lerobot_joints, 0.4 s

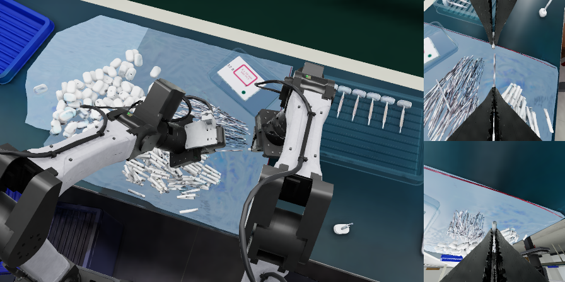R joints 0 126 103 -75 -20 68, 391 -119 63, -14 34 -93, -94 -35 1, 6. L joints -16 102 58 -17 33 44, 352 -22 67, 23 -64 -73, -94 -34 1, 2. Camera 75 -115 890, 34 11 -93, 30 -95 0
{"right_j1.pos": 0.0, "right_j2.pos": 126.3, "right_j3.pos": 102.9, "right_j4.pos": -74.8, "right_j5.pos": -19.8, "right_j6.pos": 67.9, "right_grip.pos": 6, "left_j1.pos": -16.4, "left_j2.pos": 101.5, "left_j3.pos": 57.7, "left_j4.pos": -17.0, "left_j5.pos": 33.0, "left_j6.pos": 44.0, "left_grip.pos": 2}

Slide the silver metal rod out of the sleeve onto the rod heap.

{"right_j1.pos": 0.9, "right_j2.pos": 124.4, "right_j3.pos": 100.1, "right_j4.pos": -72.7, "right_j5.pos": -20.2, "right_j6.pos": 70.3, "right_grip.pos": 3, "left_j1.pos": -8.8, "left_j2.pos": 109.8, "left_j3.pos": 68.9, "left_j4.pos": -28.9, "left_j5.pos": 38.7, "left_j6.pos": 59.7, "left_grip.pos": 0}
